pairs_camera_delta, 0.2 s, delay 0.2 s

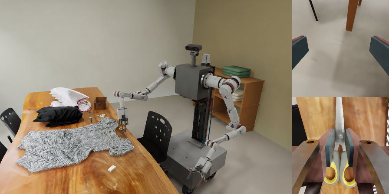R -190 289 1661, 5 99 14, -96 9 -27, 15. L 322 603 1331, -60 77 -22, -62 -28 73, 78. Base. Camera 858, 0 -94 -34

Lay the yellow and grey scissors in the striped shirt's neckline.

R: position x=+1 y=+0 z=-1 rotation rx=-0.1 ry=+0.0 rz=-0.2 grip=+20 | L: position x=+0 y=+0 z=+0 | base forward=+0 left=+0 turn_left=+0.0
